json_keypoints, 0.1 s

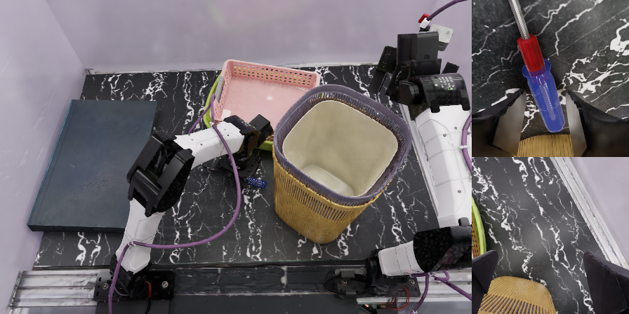R 353 -343 330, 71 -39 -58, -46 -89 3, 92. L 299 14 18, 13 10 -99, 86 -51 6, 44. Camera -193 23 952, 52 2 -85, -1 -100 -3
{"right": {"points": [268.1, -295.6, 399.6, 379.3, -293.4, 327.8, 327.3, -392.5, 331.6]}, "left": {"points": [283.2, 2.0, 136.2, 326.4, -2.5, 19.9, 272.0, 30.2, 15.8]}}

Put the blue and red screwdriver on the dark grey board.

{"right": {"points": [268.1, -295.6, 399.7, 379.3, -293.5, 328.0, 327.4, -392.5, 331.8]}, "left": {"points": [283.2, 2.0, 136.2, 307.8, 8.7, 18.5, 290.7, 19.0, 17.2]}}
